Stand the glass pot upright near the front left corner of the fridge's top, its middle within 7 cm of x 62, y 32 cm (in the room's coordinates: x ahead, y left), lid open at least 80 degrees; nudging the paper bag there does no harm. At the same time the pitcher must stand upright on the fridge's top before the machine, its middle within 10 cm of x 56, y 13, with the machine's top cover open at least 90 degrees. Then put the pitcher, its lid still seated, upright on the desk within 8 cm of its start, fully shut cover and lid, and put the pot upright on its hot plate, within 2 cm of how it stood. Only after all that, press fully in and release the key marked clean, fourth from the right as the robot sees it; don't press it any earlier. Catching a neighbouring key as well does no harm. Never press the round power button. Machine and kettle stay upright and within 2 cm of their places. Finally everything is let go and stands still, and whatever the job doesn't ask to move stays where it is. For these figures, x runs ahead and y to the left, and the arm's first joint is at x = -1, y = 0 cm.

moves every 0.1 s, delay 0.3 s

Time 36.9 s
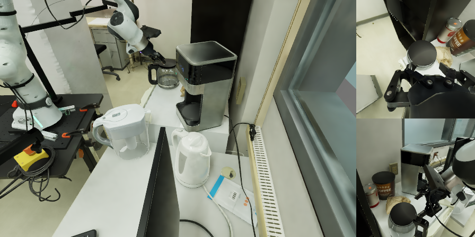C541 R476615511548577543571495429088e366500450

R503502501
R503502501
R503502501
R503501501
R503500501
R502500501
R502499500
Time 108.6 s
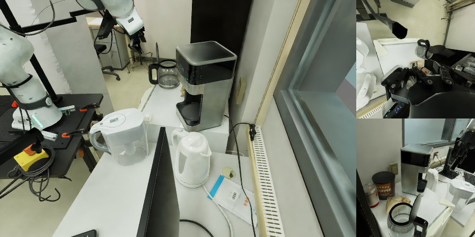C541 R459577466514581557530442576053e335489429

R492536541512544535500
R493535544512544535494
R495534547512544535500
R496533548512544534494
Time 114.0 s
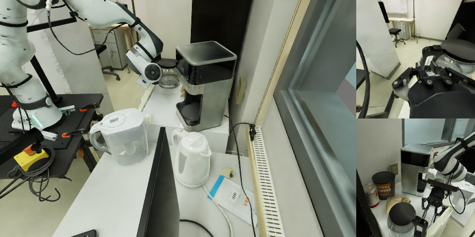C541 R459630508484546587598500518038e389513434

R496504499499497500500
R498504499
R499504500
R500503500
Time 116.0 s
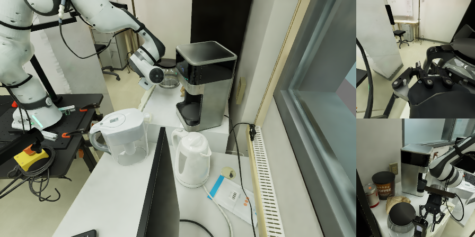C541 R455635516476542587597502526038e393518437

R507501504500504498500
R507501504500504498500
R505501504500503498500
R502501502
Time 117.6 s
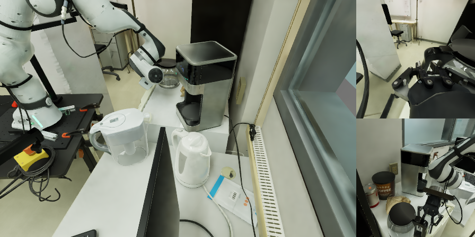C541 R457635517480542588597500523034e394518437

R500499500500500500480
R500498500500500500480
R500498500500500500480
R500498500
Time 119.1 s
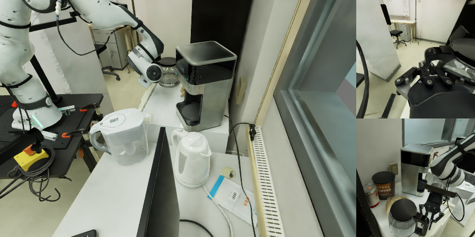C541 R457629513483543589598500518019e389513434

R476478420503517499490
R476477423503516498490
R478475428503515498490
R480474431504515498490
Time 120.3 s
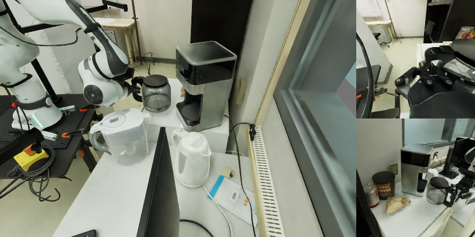C541 R445624458519545587597502477019e365497421

R503485504503499497490
R502490502
R501495500
hold
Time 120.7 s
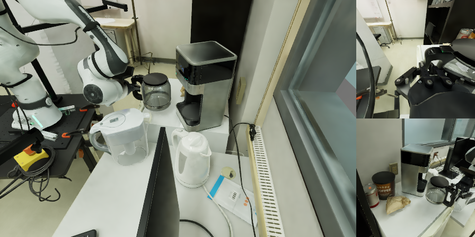C541 R445621459519543588598501478019e365496421

R500502499
R500503500
R500503501
R500502501
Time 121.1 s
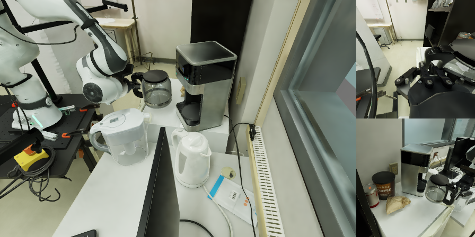C541 R446619459520542589598500478019e363496422

R501502500
R501502500
R501502499
R501502499
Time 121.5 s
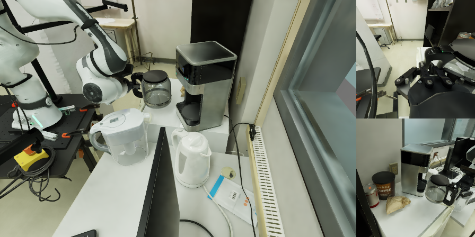C541 R445619459520542589598500478019e364496422

R501502499
R501502500
R501502500
R508502491500501500490
R515502481500503500490
R525501470500505500490
R531500461500507500490
R535500458500508501490
R536500457501508502490
R539500463501507502490
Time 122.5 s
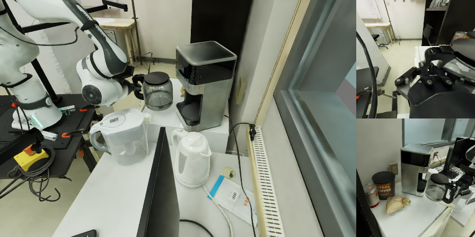C541 R450620453524543587597499474019e365497420

R541501469502506502490
R544502481502505502490
R546503491502504502490
R547504501502502502490
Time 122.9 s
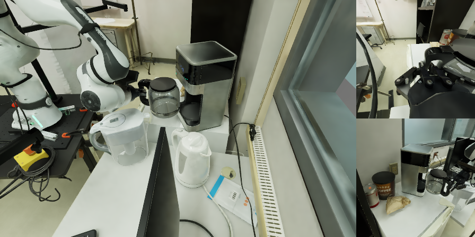C541 R460620441531543585594498467019e369499417

R547505509
R547505515
R548505517
R547504517
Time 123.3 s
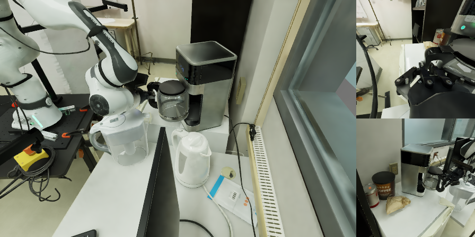C541 R471621439533542584593498464019e375503416

R547505515
R546505513
R546505513
R540506511
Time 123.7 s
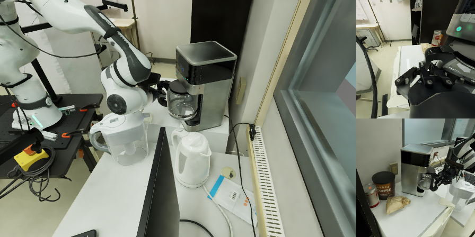C541 R482621444532541585594499465019e382508416

R534508509
R524507505
R517505501499502502490
R513503500499502502490
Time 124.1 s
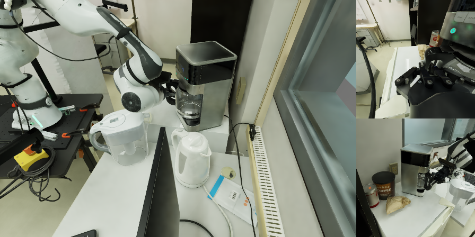C541 R492623449532541585594499466019e387513417

R510501499499503502490
R508501499499502502490
R508501500499502502490
R506501500
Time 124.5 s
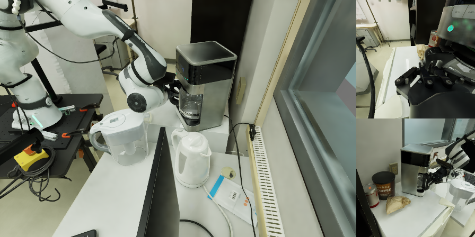C541 R494623449532541585594499466019e389514417

R504501500
R502501499
R500501498
R499501498
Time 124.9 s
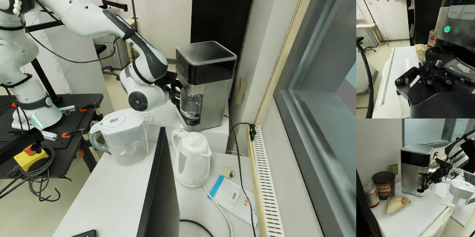C541 R496623449533542584593500464019e389515417

R499500498
R498500499
R498500499
hold
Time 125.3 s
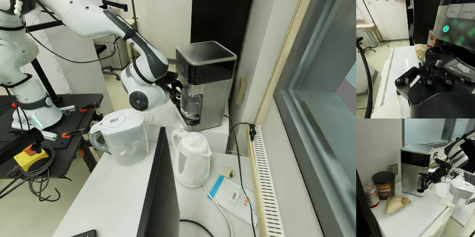C541 R496624449533542584593501463019e389515417

R498500501
R498500501
hold
hold
R499500501500500500515
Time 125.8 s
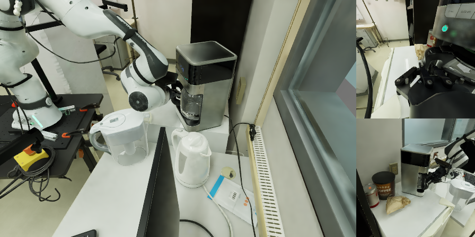C541 R496624449533542584593501463019e389515417

R499500500500500500515
R499500500500500500515
R497502500500500500508
R496503499
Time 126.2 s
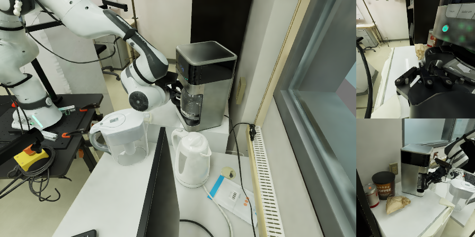C541 R496623449533542584593500464027e389515417

R496504499
R496504500
R496503500
R497502500
R498501500
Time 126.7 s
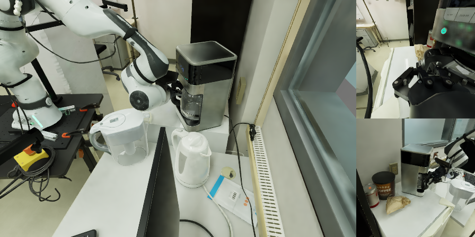C541 R496623449533542584593500464035e389515417

hold
R496495491
R492490482
R488484471
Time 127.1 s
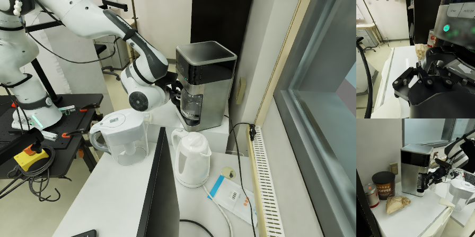C541 R496624449533542585593500464035e389515416

R483478465
R483467461501504500491
R483458461501507500491
R484449462501510501483
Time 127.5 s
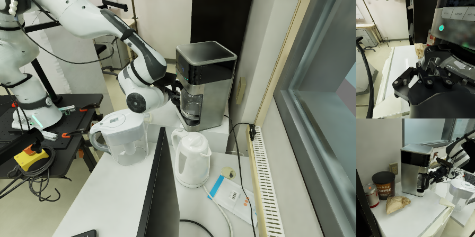C541 R494622442533542584593500463035e387513415

R485443464501512501490
R487439465502514501481
R489439466502515501489
R502451479502514501487
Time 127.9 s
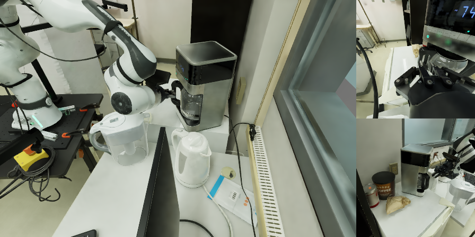C541 R491610429541542581590498456015e379507413

R515463491502512501500
R524481504502509502500
R530496512501506502500
R526502512501505502500
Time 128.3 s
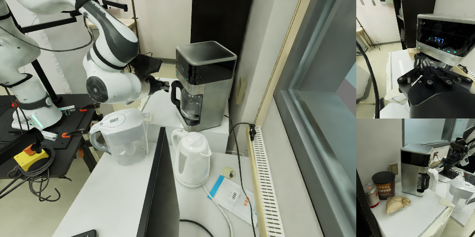C541 R490594420550541577584498446000e370500415

R522504507501504502500
R518504502501503502500
R516503498501503501500
R516502498501503501500
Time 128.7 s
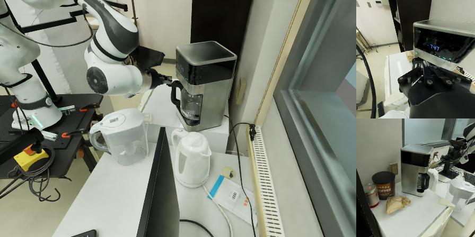C541 R493592424551541576583499444000e369499416

R515502498501503501500
R513502499500503501500
R510502500
R505501501
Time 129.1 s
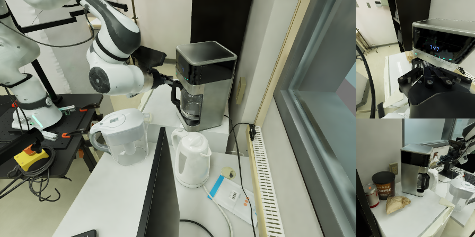C541 R495592423552540575582500443000e370500416

R502500501
hold
R498499499
R498499499
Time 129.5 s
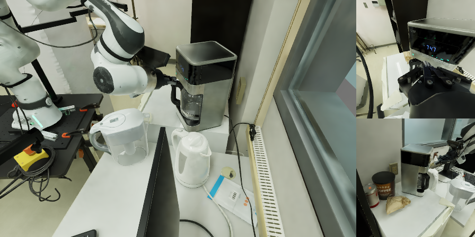C541 R498593424553541574581500442000e371501416

R498499499
R498499499
R498499499
R498499500
R498499500
R498499501
R498499501
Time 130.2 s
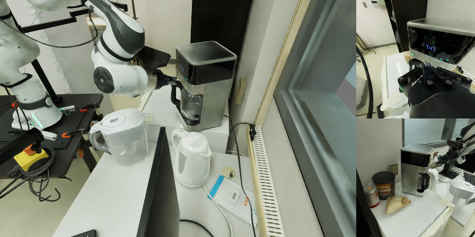C541 R498593423553541574581500441000e372501416

R503499503
R509499504
R514499506
R519500506
R523502506
R524504506
R520505504
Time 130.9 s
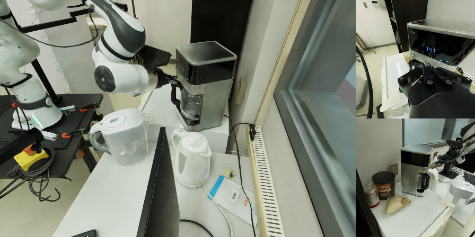C541 R499592424553541574581500442000e372501416

R515506502
R511505500
R509505500
R508504500
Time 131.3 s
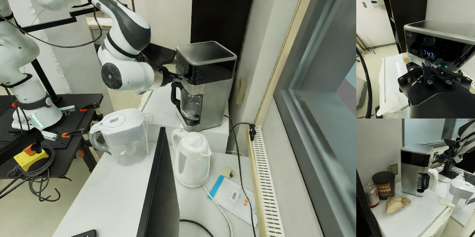C541 R503592426553541574581499442000e374502417

R508504500
R508503500
R508503500
R508503500
R508503500
R508503500
R508503500
R508503500
R508503500
R498503496
R488503493
R475503488500500500514
R462501483
R455493478500497499527
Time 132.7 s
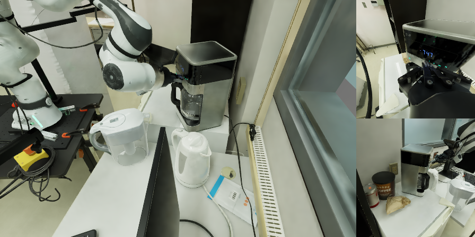C541 R503592426553541574581500442000e374502416

R451483476500494499518
R452474474500491499540
R454470473500489499540
R459473477500490499540
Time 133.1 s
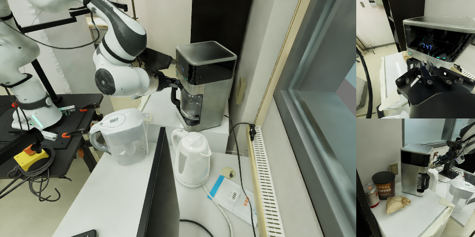C541 R497593419554541573580501441022e372501415

R464477480501491500540
R473484489501492500537
R480490497500494501527
R485495501500495501518
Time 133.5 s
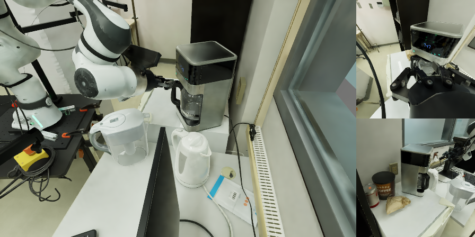C541 R488586410550541577584499446060e367499413

R486496504500495501509
R487496504500496501500
R487496503500496501500
R489496502500497501500
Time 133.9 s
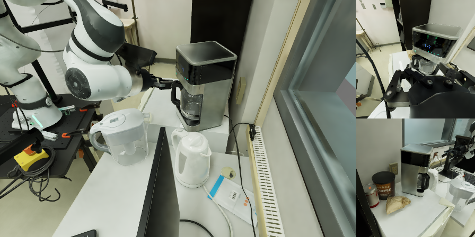C541 R487585408548541578585499447087e366499412

R491496500
R494497499
R497499499
R498500500
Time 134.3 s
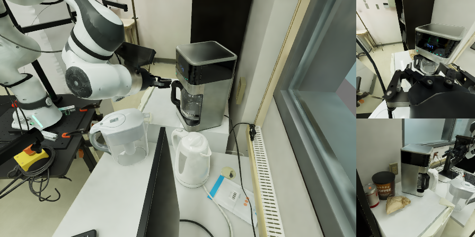C541 R484584409545541579587500451087e366498412

R499502501
R499502502
hold
hold
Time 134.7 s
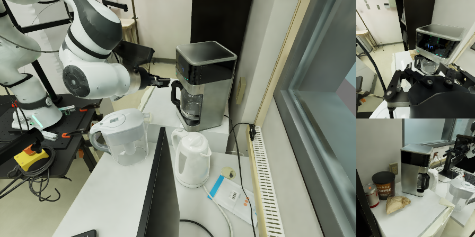C541 R484583409545541579587500451087e365498412

hold
hold
hold
hold
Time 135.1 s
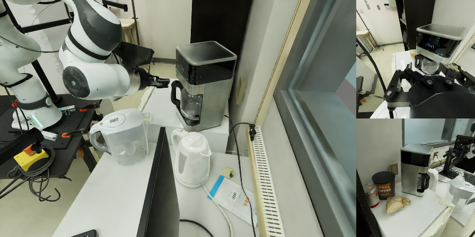C541 R483584409545541579587501451087e365498412

hold
hold
hold
hold
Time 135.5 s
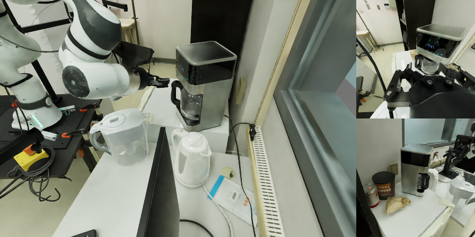C541 R483584409545541579587500451087e365498412

hold
hold
hold
hold
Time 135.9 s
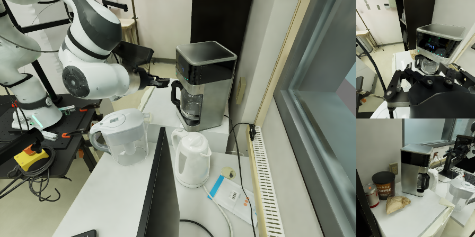C541 R483584409545541579587500451087e365498413

hold
hold
hold
hold
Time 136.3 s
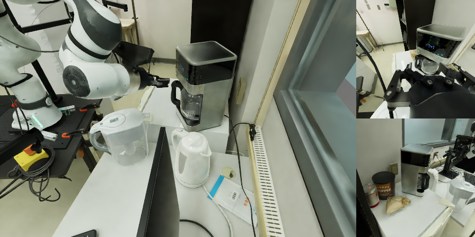C541 R483584410545541579587500451087e365498413

done
